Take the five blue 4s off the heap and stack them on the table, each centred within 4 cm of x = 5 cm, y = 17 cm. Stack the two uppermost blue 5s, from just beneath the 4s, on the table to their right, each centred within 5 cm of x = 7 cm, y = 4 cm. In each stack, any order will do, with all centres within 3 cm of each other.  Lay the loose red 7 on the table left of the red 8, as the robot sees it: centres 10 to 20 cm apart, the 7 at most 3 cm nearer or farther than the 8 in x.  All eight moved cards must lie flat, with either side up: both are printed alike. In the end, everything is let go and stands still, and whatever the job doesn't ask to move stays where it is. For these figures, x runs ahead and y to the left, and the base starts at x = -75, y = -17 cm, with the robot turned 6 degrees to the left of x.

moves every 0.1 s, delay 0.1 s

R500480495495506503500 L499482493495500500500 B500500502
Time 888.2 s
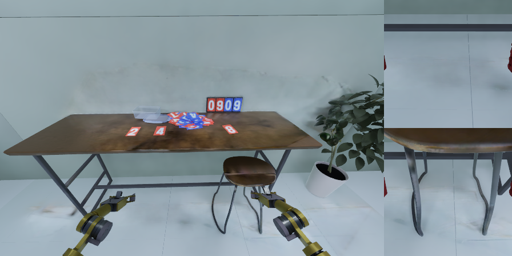C531 R608704383502567574600497500084e613648242 L394705378498567574600500503085e391648237 E500530

R500462488490511506500 L497462485490500500500
R497452491491512507500e503497532 L498453486490500500500
R498454490490513506500e506494540 L498454486490500500500
R499453491490511505500 L498454487490501499500
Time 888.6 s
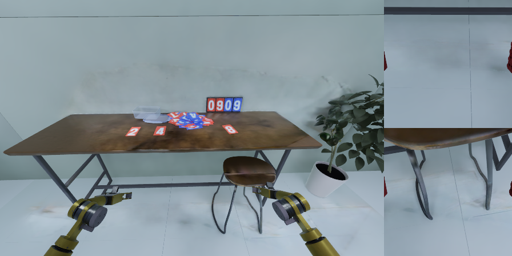C531 R608688375510579561598503479084e607646253 L392689370498580560600500503084e385646247 E500530

R498452491491512506500 L498453488490501499500
R498451492491513507500 L498452488490500500500
R496452491490512507500e487477556 L498452488490500500500
R498452491490512506500e490471556 L498453488490500500500
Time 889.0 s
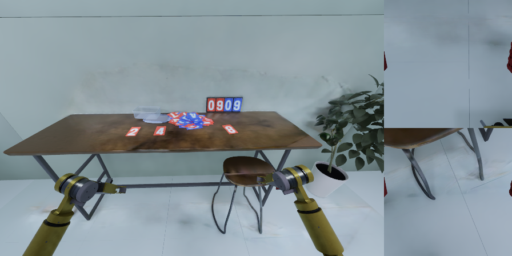C531 R608668370513589545591507459084e602639274 L392671363499590545600500501084e384640267 E500530

R499453492490512506500 L498454488490500500500e512475551
R498453491490512507500 L498454488490500499500e515472550
R498452490491512507500 L500454488490500499500
R498452491491512506500 L498454488490500500500
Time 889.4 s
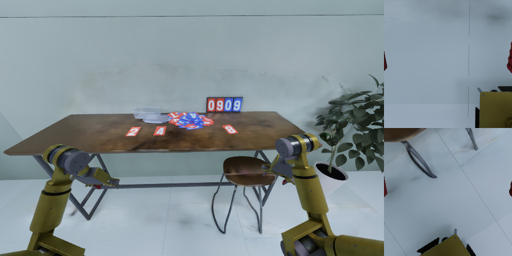C531 R608648365511596528580508441084e597624296 L390651355499596528600501501084e387628288 E500530

R498453490490512506500 L498455488490500499500
R499453490490512506500e501451535 L499456487490500499500
R499451491490512506500e504450531 L498455487490500500500
R500452489490512506500 L498455487489499500500
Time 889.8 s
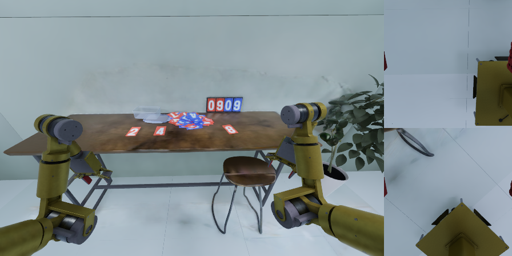C531 R606631360506599512569505427084e594607309 L389635349499599512600501500084e388613302 E500530

R500452490491512507500 L499457487490499499500
R500473494494506504500 L493475492495500501500
R500492499 L495493499e487491501
Le494499499
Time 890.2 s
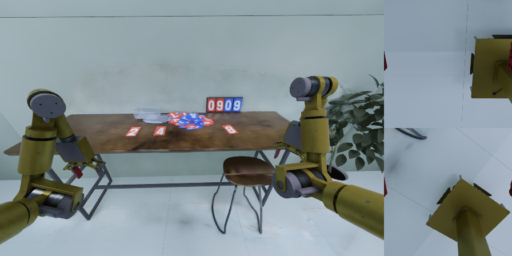C531 R606617357500600500558500418084e594590317 L389621344500600500600500501084e377597309 E500530

hold
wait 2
R500499500e500500500
R502498502500502500500e501498501
R504498504500505500500e502495501
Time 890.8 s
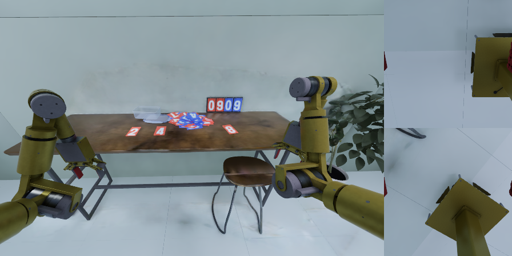C531 R606617357500600500557500418084e594589317 L389621344500600500600500501084e377597309 E500530

R505496506500508499500e502492503
R508494508499510499500e504489504
R510492510499511499500e505485504
R511491511499513499500e506483504
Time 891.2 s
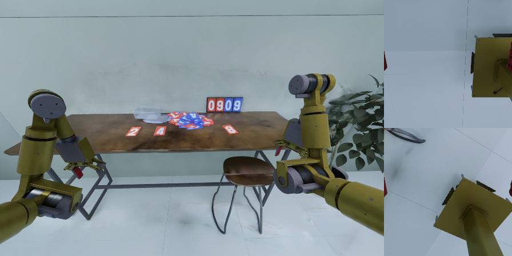C531 R609615360501600499547499412084e595586318 L389621344500600500600500501084e377597309 E500530

R512491511498515499500e507481505
R514490512498517499500e507479504
R516489512499518499500e507477504
R517489511499519499500e508475503
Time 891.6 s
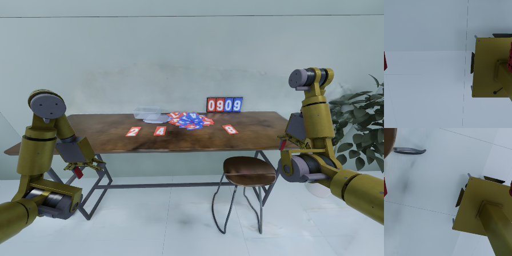C531 R615611366502600496520496402084e599576320 L389621344500600500600500501084e377597309 E500530

R517489511498520499500e509473503
R517488510498520498500e510470502
R517488508498521498500e510470501
R517488507498522499500e510468499
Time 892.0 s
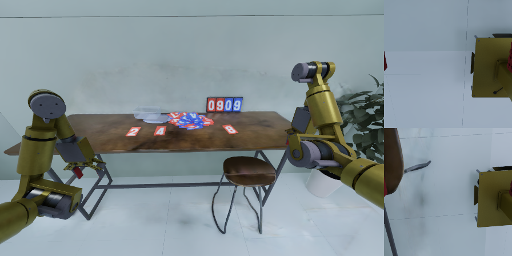C531 R621607370503600493492493401084e602566321 L389621344500600500600500501084e377597309 E500530

R516488505498522499500e511467498
R514490503498522499500e511467496
R513490502499521499500e510466494
R511491500498521499500e510466492
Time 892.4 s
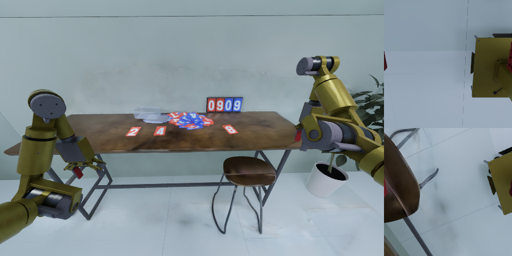C531 R628603373502599489458491410084e607551320 L389621344500600500600500501084e377597309 E500530

R509491498498521499500e512464490
R507491495499520499500e510466489
R503493495499519499500e509466487
R497493494499517500500e513466485
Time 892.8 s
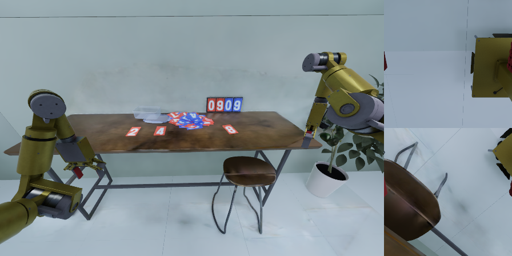C531 R632600372501599487431491428084e611536315 L389621344500600500600500501084e377597309 E500530

R495493491499516499500e514467483
R496495489499516499500e513467481
R491494488500515499500e510470481
R491495486499514498500e509472480
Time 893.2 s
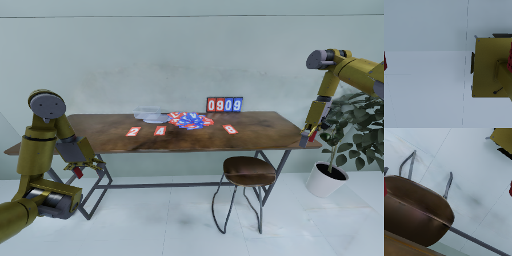C531 R630598368498599486414491449084e617522308 L389621344500600500600500501084e377597309 E500530

R487494486500512499500e509475480
R485496485501512499500e511475477
R483496484501511499500e511476476
R482495483502510499500e509478476
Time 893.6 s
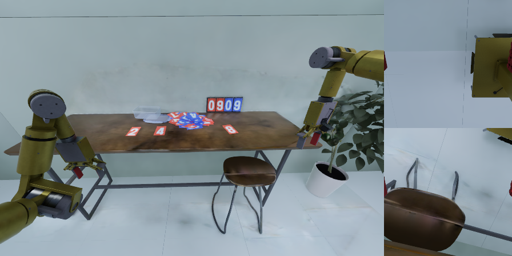C531 R624596362498599487406494468084e621511298 L389621344500600500600500501084e377597309 E500530

R482496483502508499500e509479475
R482496482502507499500e509483477
R482497482503507499500e509484476
R483497482503507499500e508486477
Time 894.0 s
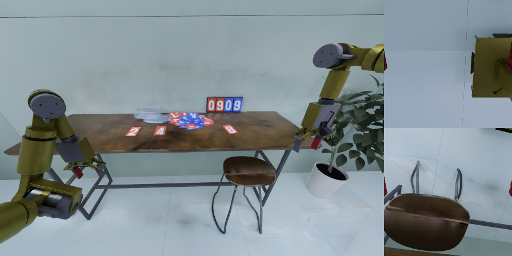C531 R617595354498600490402496481084e625503288 L389621344500600500600500501084e377597309 E500530

R483497482502506499500e507488479
R484498483502504499500e506490480
R485498484503504499500e506491481
R487498485503504499500e506491481
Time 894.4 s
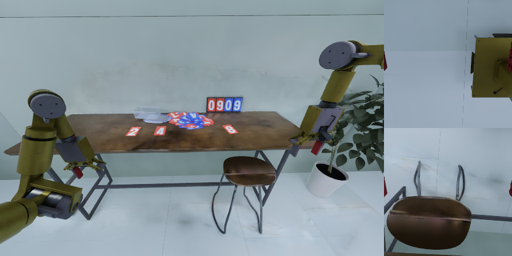C531 R610595347499600494401499490084e628498279 L389621344500600500600500501084e377597309 E500530

R489499487503503499500e505493484
R490500488502502499500e505495486
R492499489502502500500e504496488
R494499492e503496490
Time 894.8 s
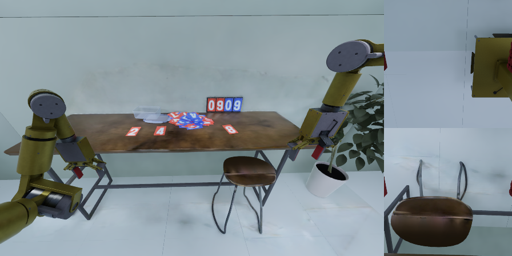C531 R605594341500600498400500495084e631495273 L389621344500600500600500501084e377597309 E500530

R496500494501501500500e502498494
R497500497e501499496
Re500499498
hold
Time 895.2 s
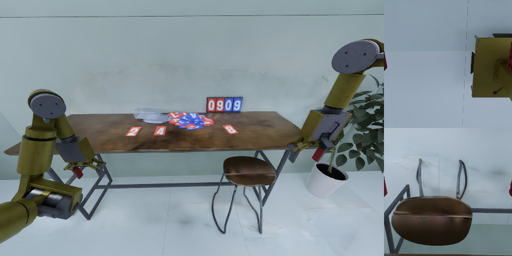C531 R604594339500600500400500496084e631494271 L389621344500600500600500501084e377597309 E500530

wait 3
B505501501
B510503503
B514504504
B517505504
B518506504
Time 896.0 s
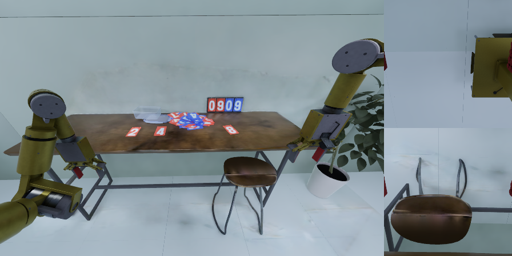C531 R603597338500600500400500496084e631497269 L389624343500600500600500501084e376600308 E500530

B518506504
B518506504
B518506505
B518506505
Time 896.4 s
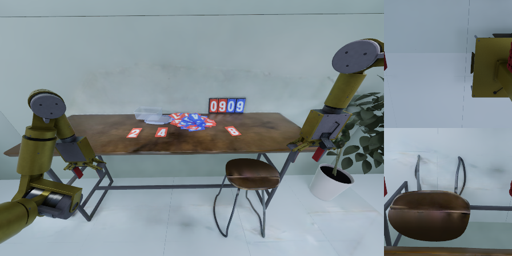C530 R603592342500600500400500496084e631491273 L389619346500600500600500501084e376595310 E500530

B518506505
B519505505
B519505504
B519505504
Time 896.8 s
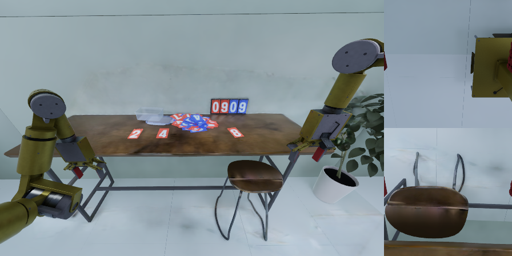C531 R605595338500600500400500496084e633494269 L391622342500600500600500501084e378598307 E500530

B518506504
B518506505
B518506505
B518506505
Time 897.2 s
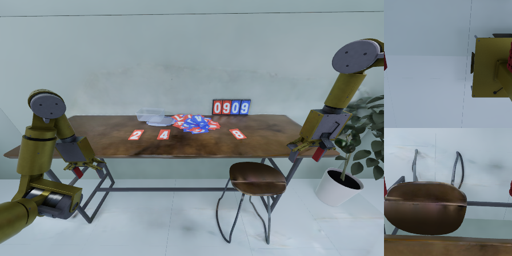C532 R604597341500600500400500496084e632497273 L389624345500600500600500501084e377600310 E500530

B518506504
B518506504
B518506504
B519506505
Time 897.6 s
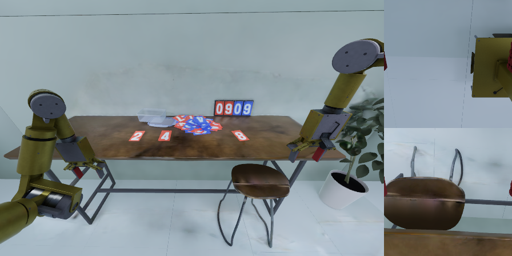C531 R600591337500600500400500496084e627490268 L385618343500600500600500501084e373594307 E500530

B519506505
B519506505
B518505505
B518505504
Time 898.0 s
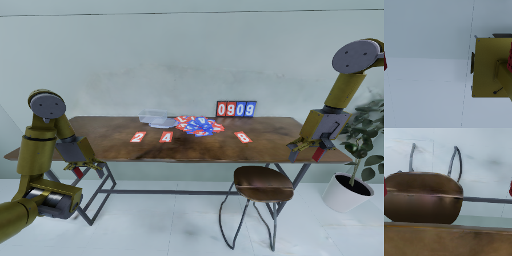C531 R600595344500600500400500496084e628495275 L386623349500600500600500501084e373599314 E500530

B518505504
B518506504
B519506505
B519506505
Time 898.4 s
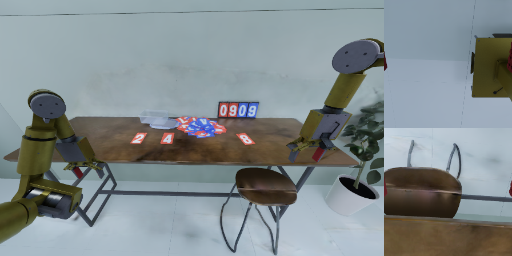C531 R606594344500600500400500494084e636494276 L392622344500600500600500503084e380598309 E500530

B519506505
B518506505
B518506504
B518506504
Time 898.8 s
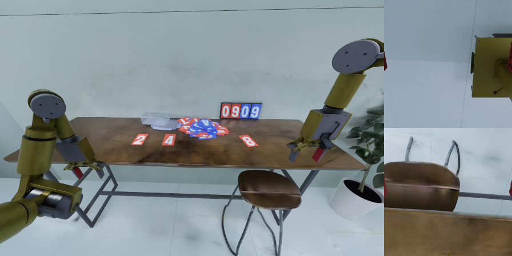C530 R604592340500600500400500495084e632491271 L389619343500600500600500502084e377595307 E500530

B518506505
B518506505
B518506505
B519505505
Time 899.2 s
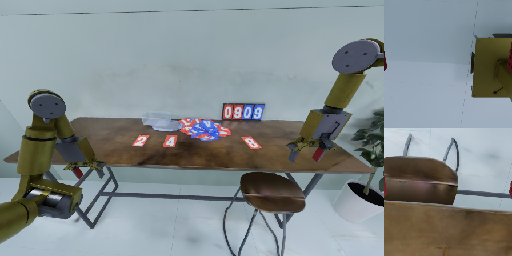C531 R604594340500600500400500496084e632494271 L390621345500600500600500501084e378597309 E500530

B519505504
B519505504
B518506504
B518506504
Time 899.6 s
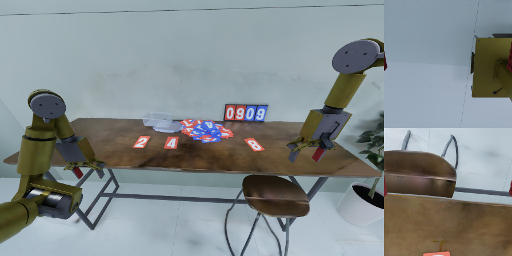C531 R601592341500600500400500496084e629491272 L387619345500600500600500501084e375595310 E500530

B518506505
B518506505
B519506505
B519506505
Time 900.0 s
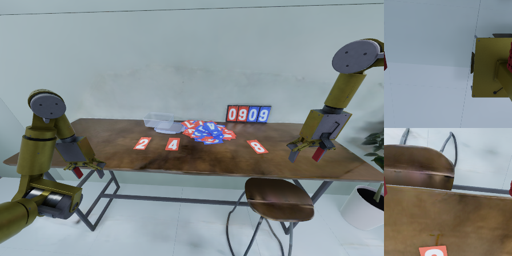C531 R601594339500600500400500496084e629494270 L387621344500600500600500501084e374597308 E500530

B519506505
B519506504
B518505504
B518505504
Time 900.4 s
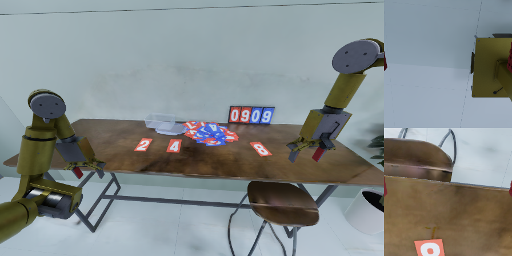C531 R603589339500600500400500496084e631488270 L389616342500600500600500502084e376592307 E500530

B518505505
B518506505
B518506505
B519506505
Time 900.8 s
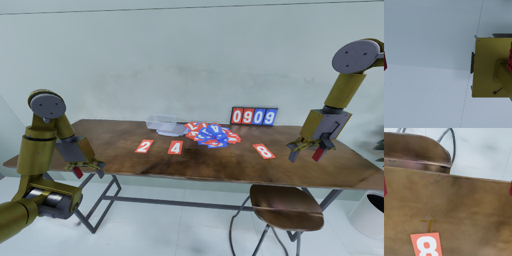C531 R606597340500600500400500496084e634496271 L392624343500600500600500502084e379600307 E500530

B519506504
B519506504
B518506504
B518506505
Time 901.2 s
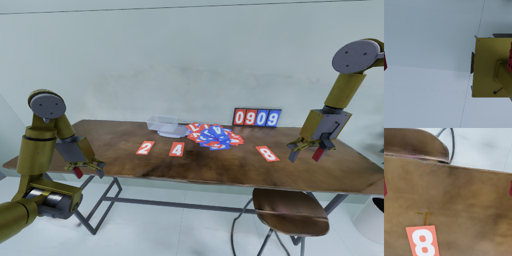C531 R604593340500600500400500497084e632492271 L390620346500600500600500500084e377596311 E500530

B518506505
B518505505
B519505505
B519505504
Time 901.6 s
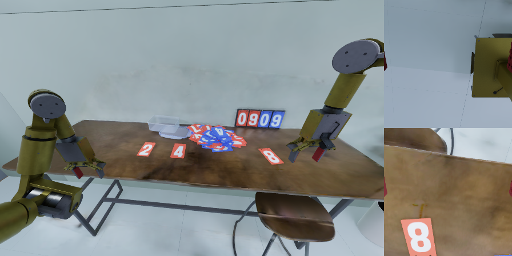C531 R608596340500600500400500496084e636495271 L394623343500600500600500501084e381599308 E500530

B519506504
B518506504
B518506505
B518506505
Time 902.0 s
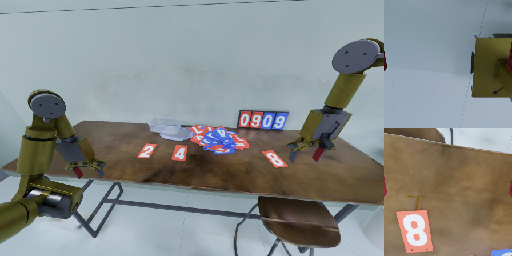C530 R606590340500600500400500496084e634489271 L392617345500600500600500501084e379593310 E500530

B518506505
B519506504
B519506504
B519505505
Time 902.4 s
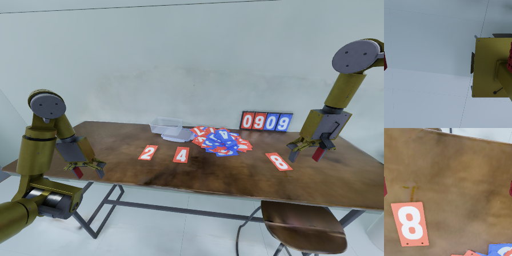C531 R604593343500600500400500495084e633492275 L390620345500600500600500502084e377596310 E500530

B519505505
B518505505
B518506505
B518506504
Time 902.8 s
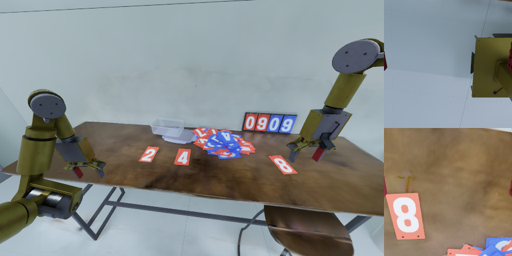C531 R605593340500600500400500496084e633492271 L391620344500600500600500501084e378596309 E500530

B518506504
B519506504
B519506504
B519506505
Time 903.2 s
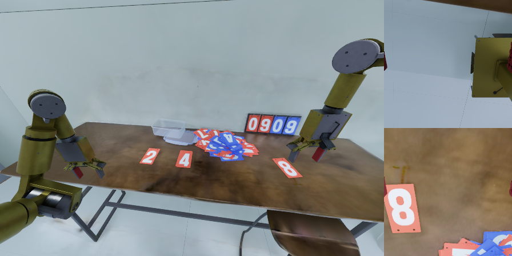C531 R604593341500600500400500496084e632492272 L390620345500600500600500501084e377596309 E500530

B518506505
B518505505
B518505505
B518505504
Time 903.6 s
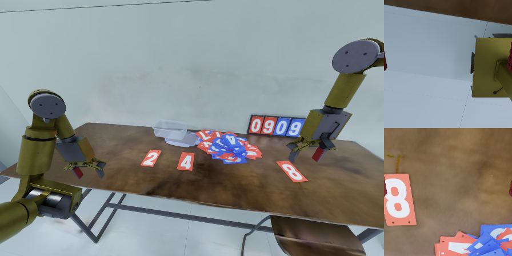C530 R605593343500600500400500497084e632492273 L390620348500600500600500500084e378596313 E500530

B519506504
B519506504
B519506505
B519506505
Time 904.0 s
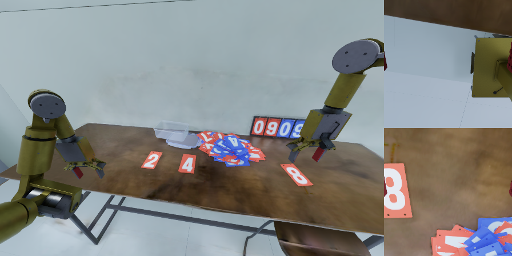C531 R604592340500600500400500496084e632491271 L389619344500600500600500501084e377595309 E500530

B518505505
B518505505
B518505504
B518506504
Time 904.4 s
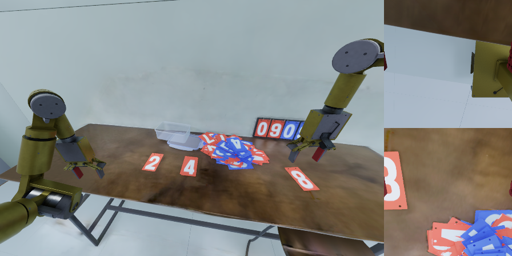C531 R604596339500600500400500496084e633496270 L390624343500600500600500501084e378600307 E500530

B519506504
B519506505
B519506505
B519506504
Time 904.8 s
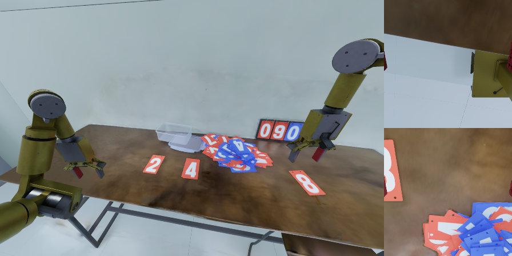C530 R602592341500600500400500497084e630492272 L388620347500600500600500500084e375596312 E500530

B518506505
B518505505
B518505504
B519505504
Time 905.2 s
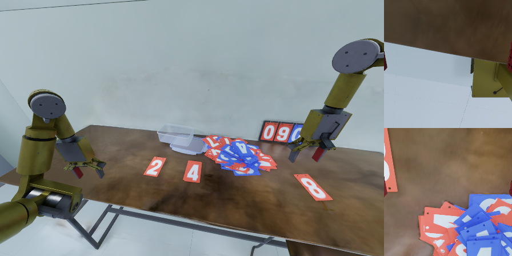C531 R604592342500600500400500496084e632491272 L390619346500600500600500501084e377595311 E500530

B519506504
B519506505
B519506505
B518506505
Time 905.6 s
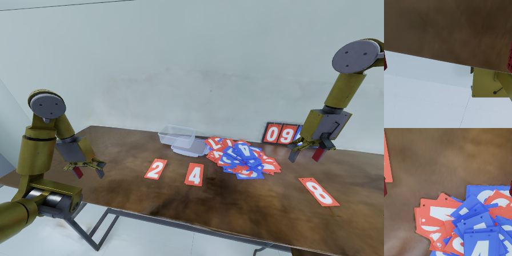C531 R606593339500600500400500496084e634493270 L392620343500600500600500501084e379596307 E500530

B518505505
B518505504
B519505504
B519506504
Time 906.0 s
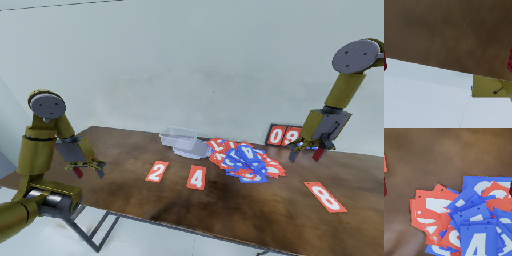C530 R603591335500600500400500496084e631491266 L389619340500600500600500501084e377594305 E500530

B519506505
B519506505
B518506505
B518506505
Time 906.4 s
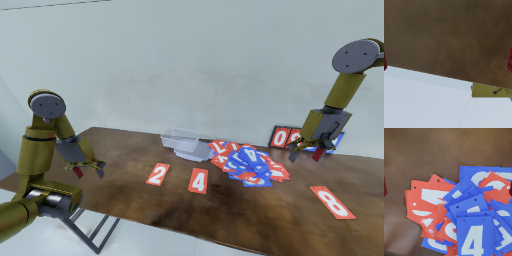C531 R603593339500600500400500497084e631493270 L389621346500600500600500500084e376597311 E500530

B518505504
B519505504
B519505504
B519506505
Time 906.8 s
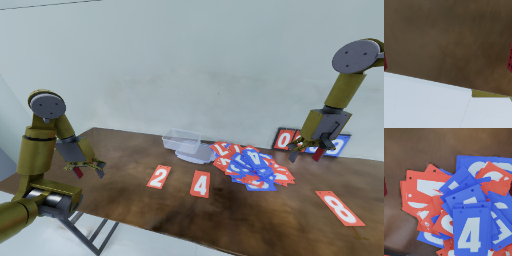C531 R604594344500600500400500496084e632494275 L390621348500600500600500501084e377597313 E500530

B519506505
B518506505
B518506505
B518505504
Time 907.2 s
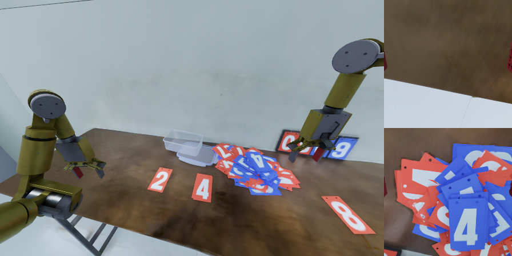C531 R605594338500600500400500496084e632494269 L390622343500600500600500501084e378598307 E500530

B519505504
B519505504
B519506504
B519506505
